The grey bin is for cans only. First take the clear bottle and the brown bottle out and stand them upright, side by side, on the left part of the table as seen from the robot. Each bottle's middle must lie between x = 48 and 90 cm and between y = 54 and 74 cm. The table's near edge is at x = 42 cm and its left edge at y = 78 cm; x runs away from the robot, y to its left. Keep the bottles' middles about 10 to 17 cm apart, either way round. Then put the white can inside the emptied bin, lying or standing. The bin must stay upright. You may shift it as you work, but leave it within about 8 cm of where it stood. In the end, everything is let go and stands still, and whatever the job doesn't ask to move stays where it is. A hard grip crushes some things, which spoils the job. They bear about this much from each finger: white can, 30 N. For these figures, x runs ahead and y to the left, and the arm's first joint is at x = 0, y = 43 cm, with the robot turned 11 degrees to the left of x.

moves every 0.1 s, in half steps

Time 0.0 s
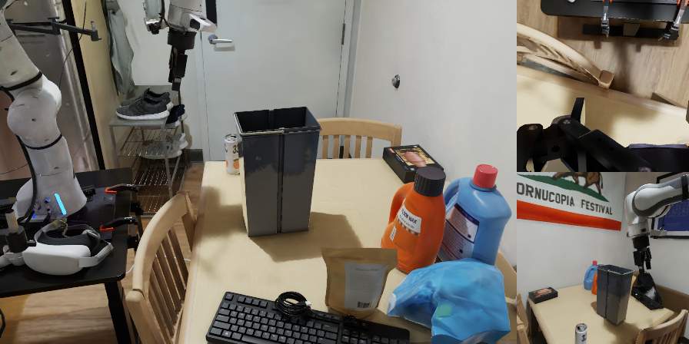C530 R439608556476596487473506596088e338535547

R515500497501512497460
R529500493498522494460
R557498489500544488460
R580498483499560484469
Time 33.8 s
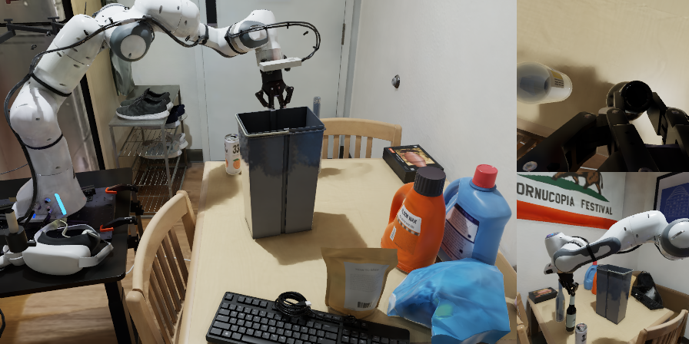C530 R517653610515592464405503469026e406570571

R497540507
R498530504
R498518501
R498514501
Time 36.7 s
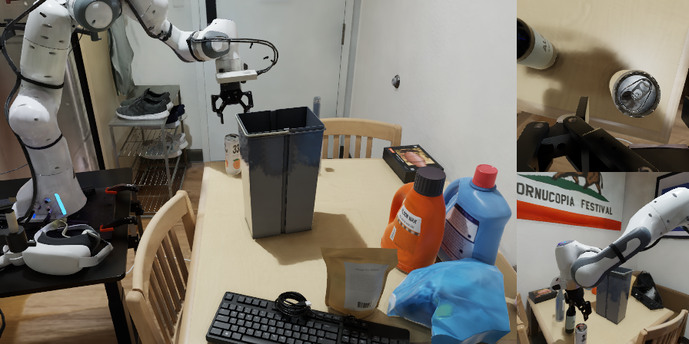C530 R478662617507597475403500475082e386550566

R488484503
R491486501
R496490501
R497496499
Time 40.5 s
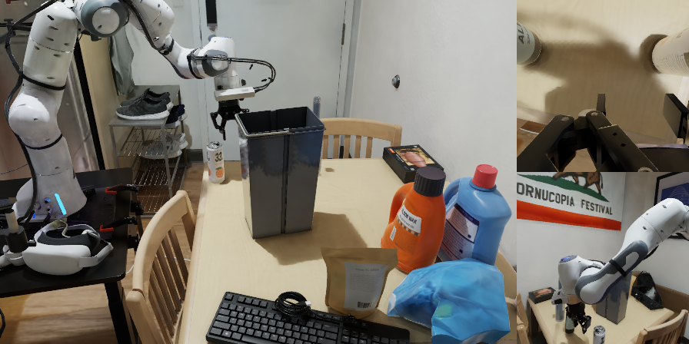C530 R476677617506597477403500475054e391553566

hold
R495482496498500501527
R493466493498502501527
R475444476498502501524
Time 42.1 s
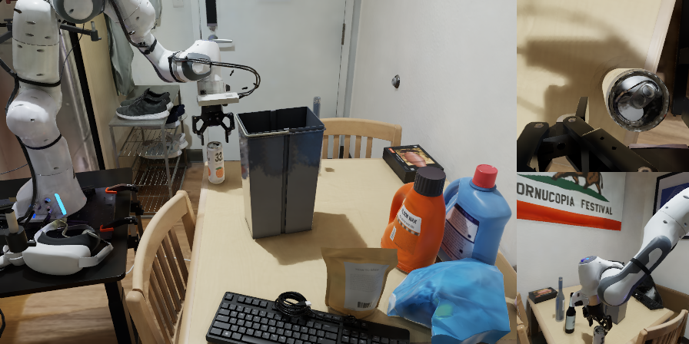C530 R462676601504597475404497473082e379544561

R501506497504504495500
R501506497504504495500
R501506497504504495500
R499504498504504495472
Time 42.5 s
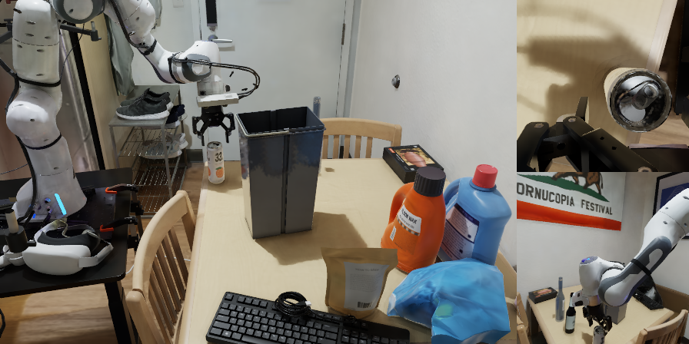C530 R462676602505597476403498474081e379544561

R498502497502502496472
R497498499501500497475
R497496499499500498485
R497492499500500500495
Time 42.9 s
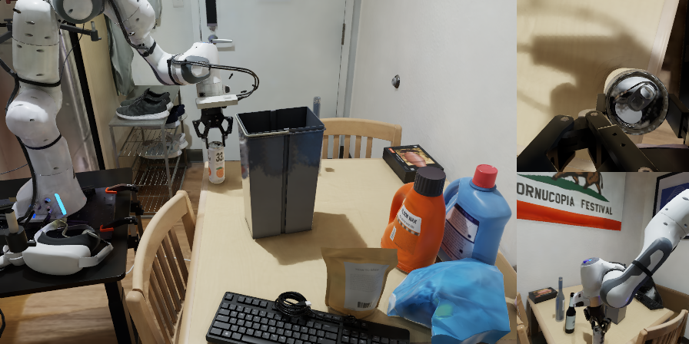C530 R462677601506597477403500475055e379544560

R497494499
R497494499
R497494499
R497496499
R497496499
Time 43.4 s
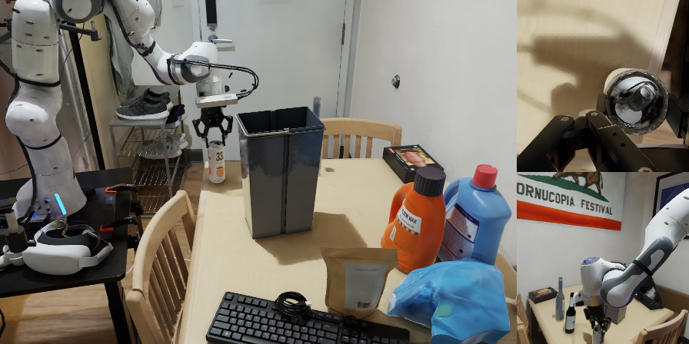C530 R462677601506597477403500475055e378544560

hold
hold
hold
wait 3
R499482498
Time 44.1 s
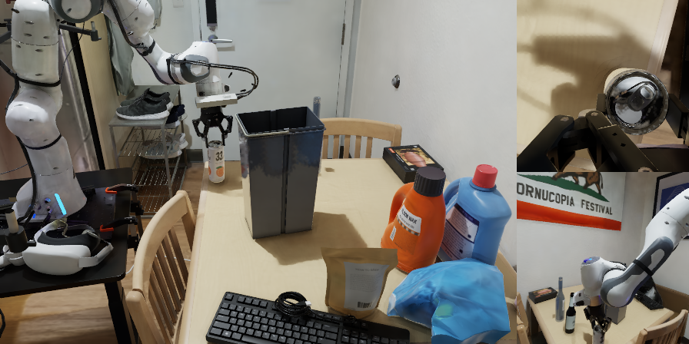C530 R462676601506597477403500475055e377544560

R502462496
R506426491
R509396489
R513358487498498497500
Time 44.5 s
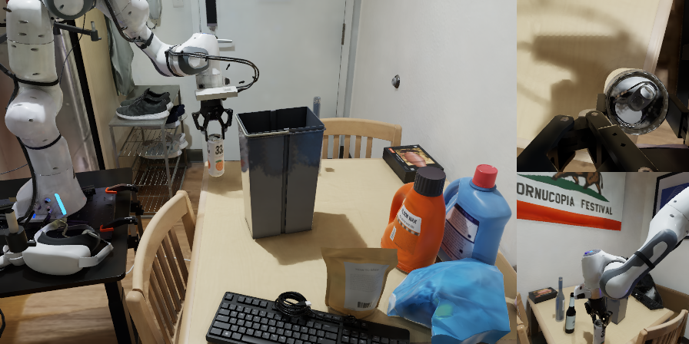C530 R462667600505597477403500475055e372541559

R513334484
R511320483499498496500
R508316483499498496500
R505316485498498494500
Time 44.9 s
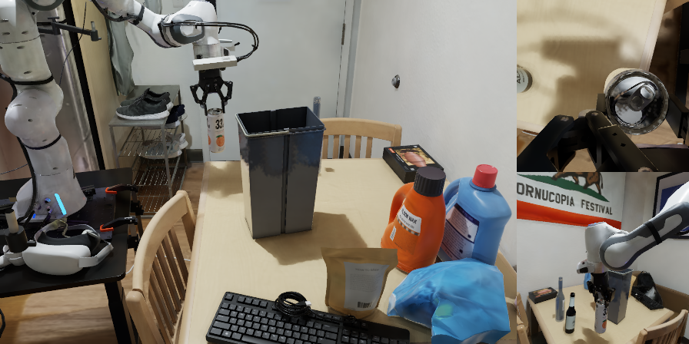C530 R464641598508597477403502475055e359537558

R506318487498498494500
R507320488501498494500
R508322487501500494500
R510322486501500494500
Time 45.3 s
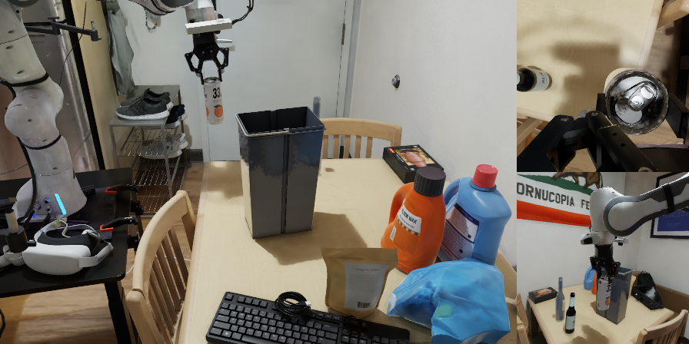C530 R463614596513596476404506474055e348536556

R513324484
R524328475502500496500
R536332464502500496500
R564358434
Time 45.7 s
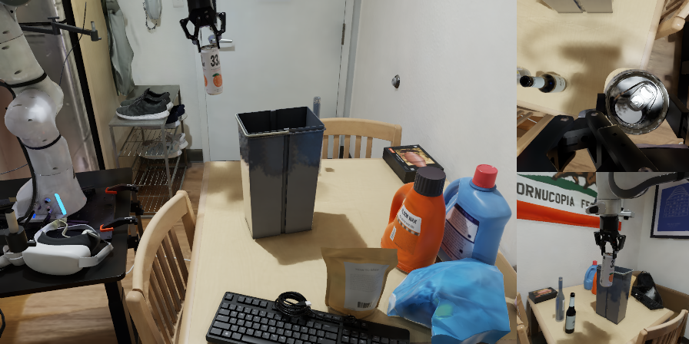C530 R463588592516596476404510474055e345535555

R589384406502500499500
R614430379
R634468366
R643498360
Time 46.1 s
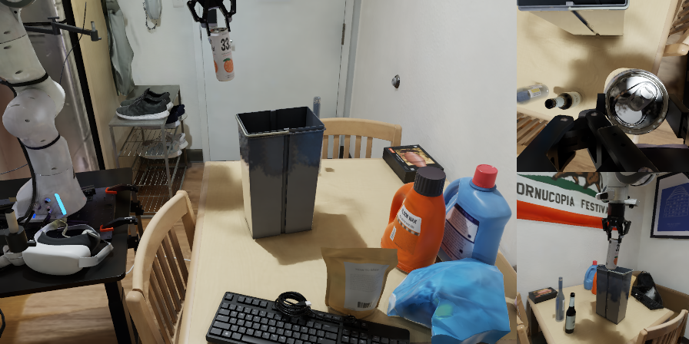C530 R475575575518596478404512473055e351536554

R647512360
R648514362
R651512362
R653510361
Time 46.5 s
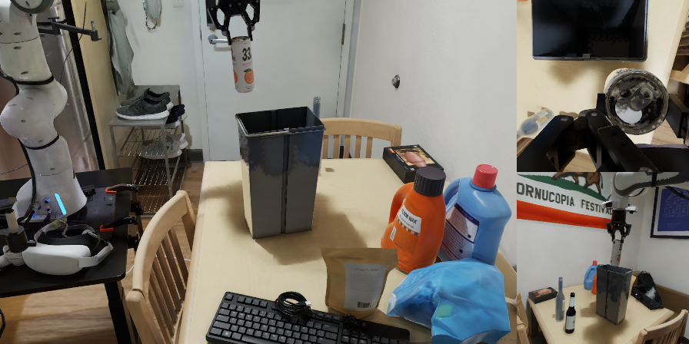C530 R491576554515596478404509474055e364538551

R654510360498498497500
R637530381
R622552401
R592562440
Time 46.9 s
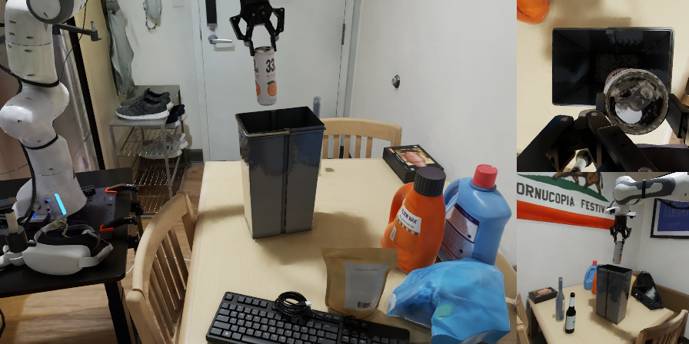C530 R505579537516596479404510473055e377543548

R567564468
R546544486
R533526492
R525516491
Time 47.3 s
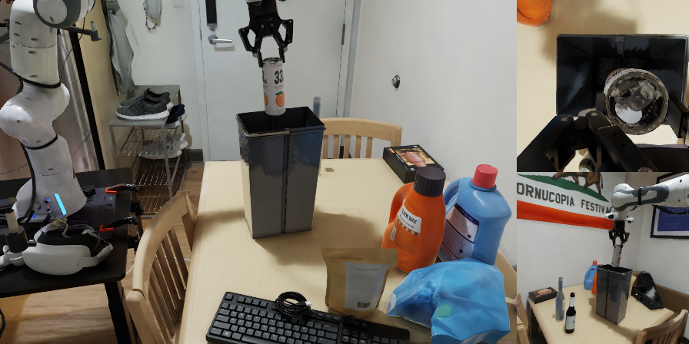C530 R509585535516596479404510473055e381545547

R523512492
R523512492
R521514491
R516512492
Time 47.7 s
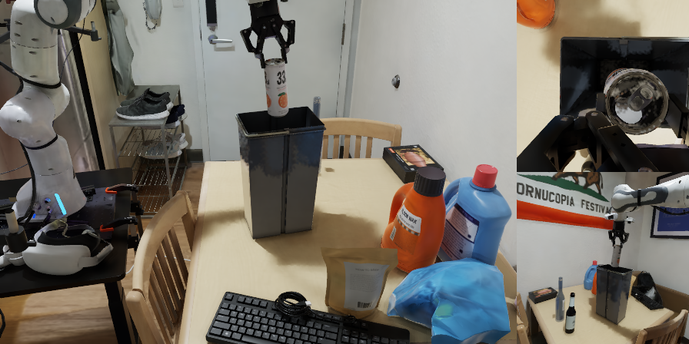C530 R511585534517596478404511473055e381545547

R511508495
R507502500
R504496502
R501494502
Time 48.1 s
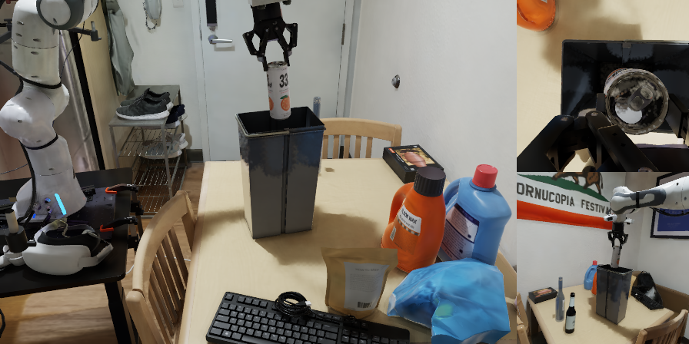C530 R512587534517596477404510473055e383545547

R498494501
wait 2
R497502499
R496502501
R496502501
R496502501
R496502501
R496502501
R496502501
hold
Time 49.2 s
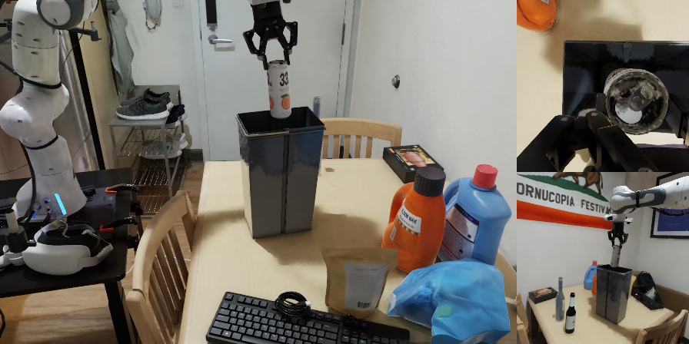C530 R513586534517596477404511473055e383546547

hold
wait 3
R503516501501500502500
R506532498503500505500
R511564498507500507500
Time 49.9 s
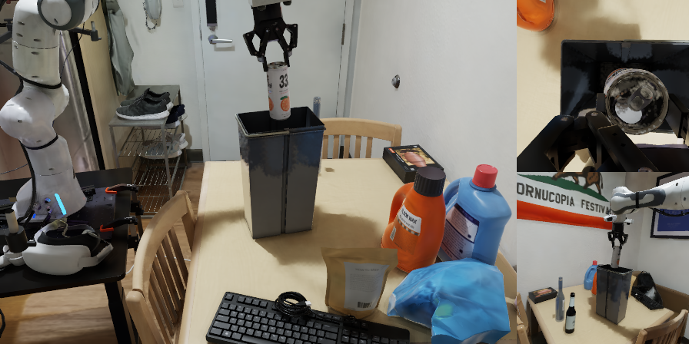C530 R512587534516596477404510473055e383546547

R517590496511500509500
R524620496516500513500
R532640494519500514500
R538650492519498511500
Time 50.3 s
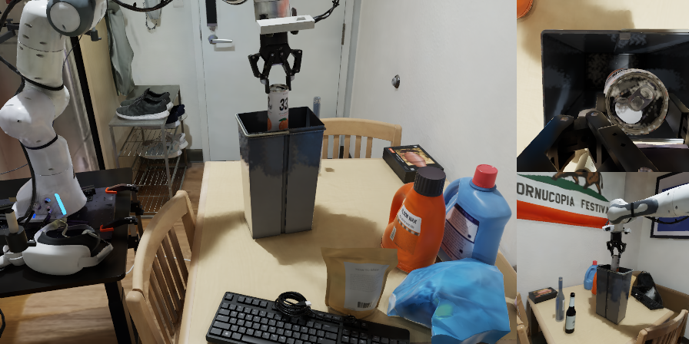C530 R514605533506598482403502475055e389550545

R539652491518498510500
R537648490516496506500
R532640491514496503500
R528632491512494500500
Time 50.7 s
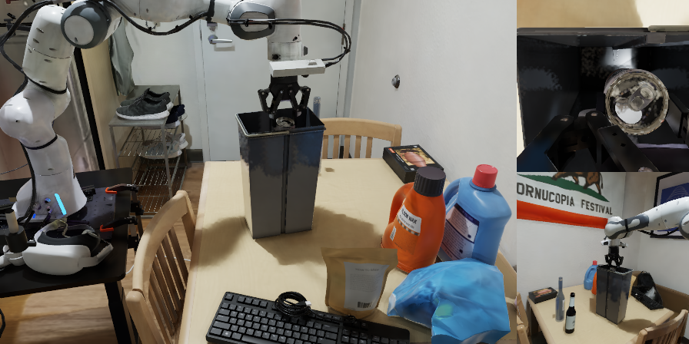C530 R518629532500599488403497476055e397556543

R525626491509494496500
R519622490509494496500
R515618490508496495500
R511604491507496496500
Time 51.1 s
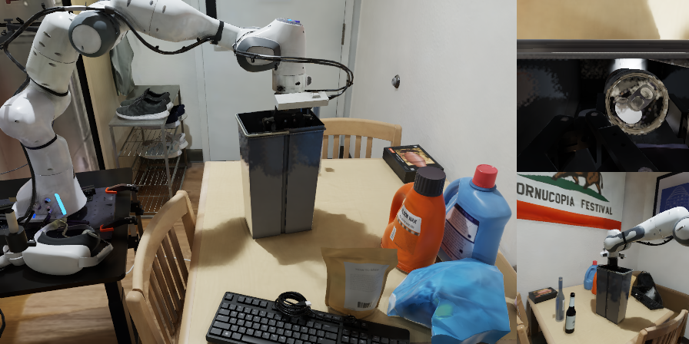C530 R520646530499599489403497476055e401560542

R509590492507496496500
R507570493507496496500
R508556495506496494500
R507542496506496494500
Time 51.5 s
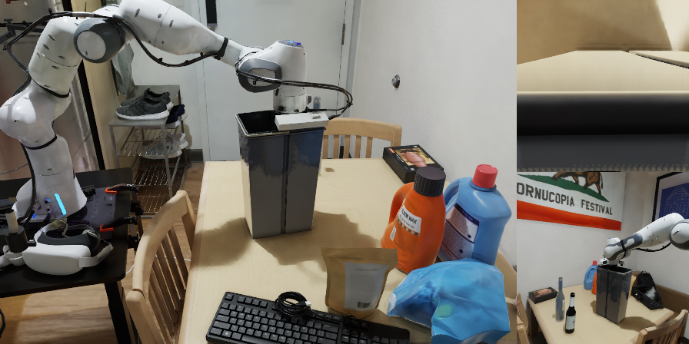C530 R521660529499600490403497476055e404564541

R507532496506496494500
R505522497506496494500
R505516497504496495500
R504512499504496495500
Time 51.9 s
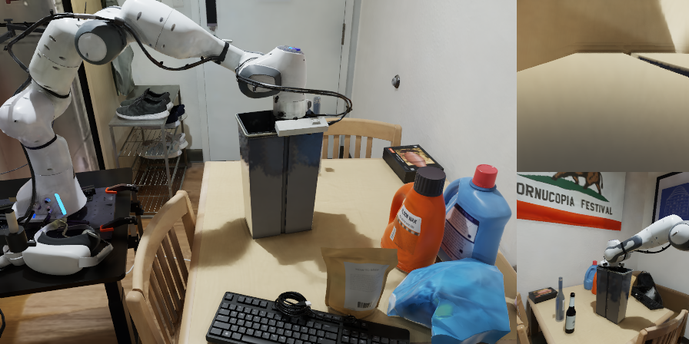C530 R521662529499600491403497476055e405564540

R504510502504496495500
R504510502504496495500
R504510502504496495500
R503510501504496495500
R501510502505496497500
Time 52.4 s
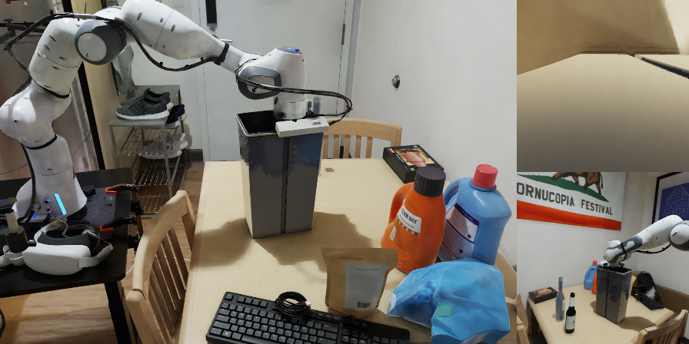C530 R522663528501600491403499475055e405564540

R497508502
R495506503
R495506503
R493506504
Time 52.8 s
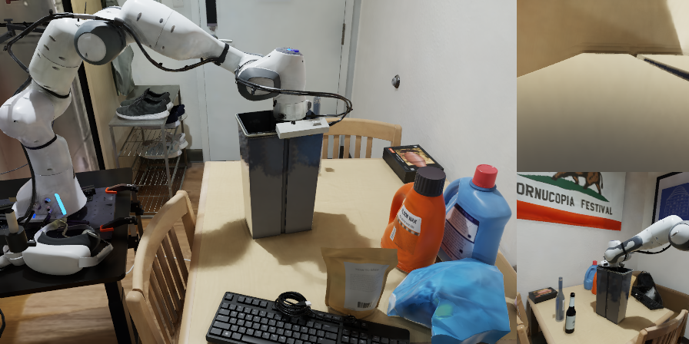C530 R522663528502600492403500474055e405564540

R493504504
R493504504
R493504504
R491504504501500502513
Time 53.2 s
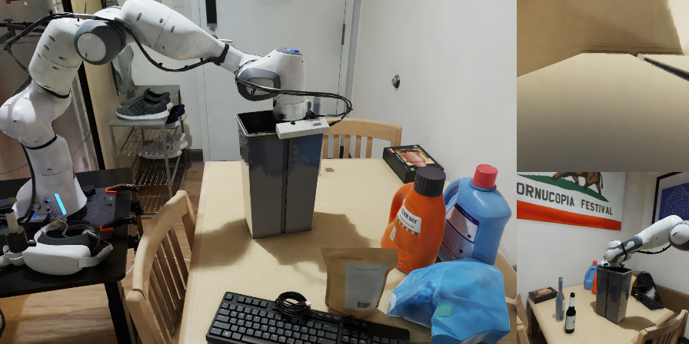C530 R522663528502600492403500474055e405564540

R489504502501500502513
R488502503501500502511
R489498505
R487484506
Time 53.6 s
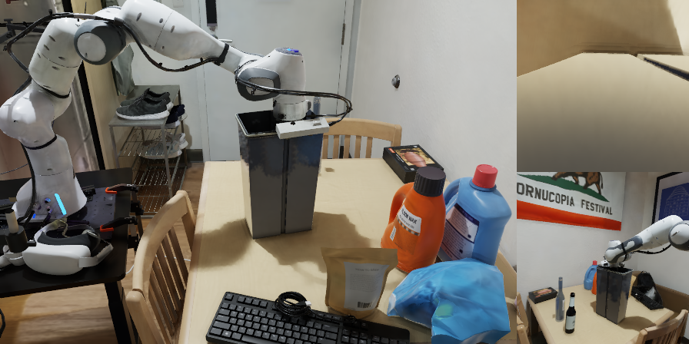C530 R522663528502600492403500474068e405564540

R488470508
R487442509
R486416512
R482380512
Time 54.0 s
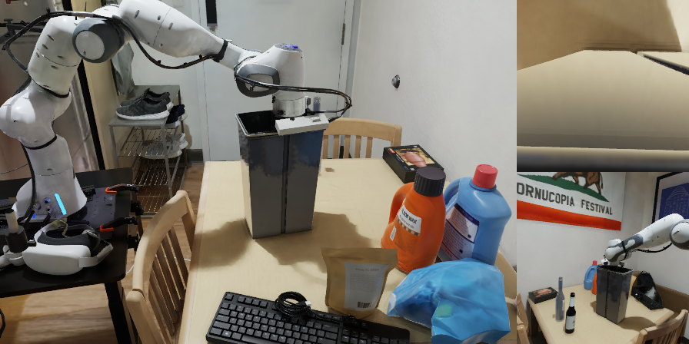C530 R522659529503600493403501474068e403563540

R480354513498500501500
R478334514496500501500
R475326516
R471322517494500502500
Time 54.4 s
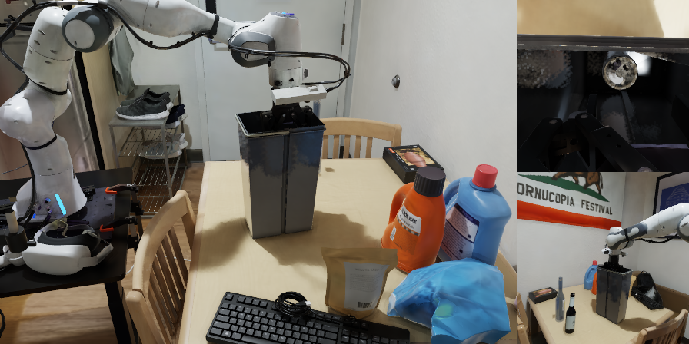C530 R520641531504600492403501474068e398557541

R469320515492500503500
R470334513491500501500
R473348510491500501500
R477378505491500501500
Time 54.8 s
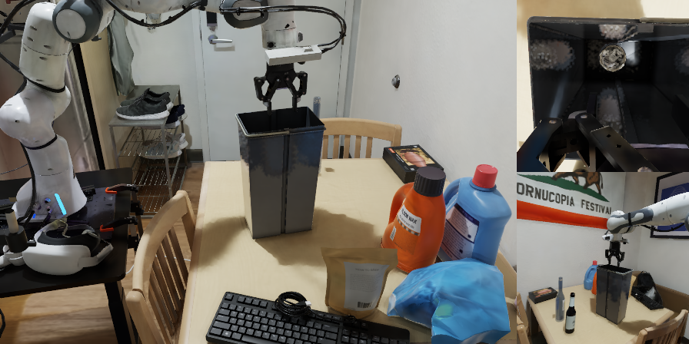C530 R516616534504599490404502473068e392552544

R483402499492502503500
R489436495492502503500
R493460493492502503500
R496474491492502503500
